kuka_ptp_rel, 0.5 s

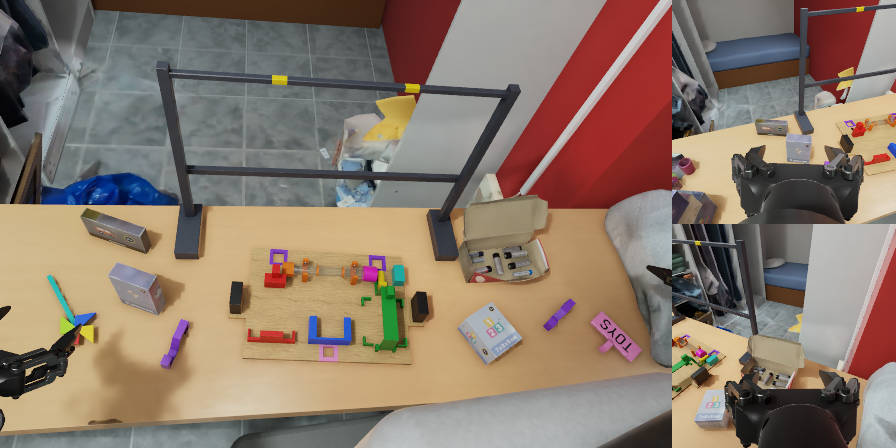R joints 43 -54 -65 124 56 -33 -52, 302 -441 264, 75 34 -56, 41 -91 -1, 89. L joints 134 -49 -114 -122 -51 34 50, 293 464 263, 77 -29 -58, -36 -93 -1, 89. Camera 15 232 873, 53 -20 -83, -16 -98 14

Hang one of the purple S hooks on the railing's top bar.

L: PTP_REL {A1 8.28, A2 14.38, A3 4.37, A4 12.72, A5 1.49, A6 -15.08, A7 11.35}
